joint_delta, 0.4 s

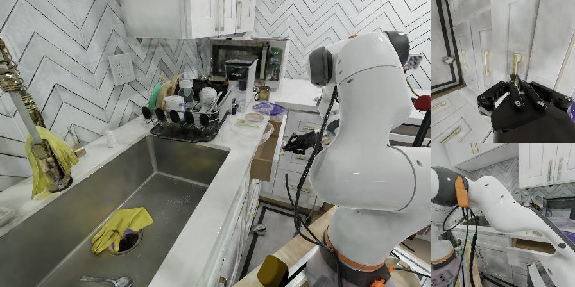R joints -39 47 -20 -102 81 108 -56, 490 -400 -144, 66 47 -58, 47 34 81, 11. Camera -62 405 425, 72 -48 -51, -55 -83 0

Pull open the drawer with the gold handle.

R482506482511472485501515
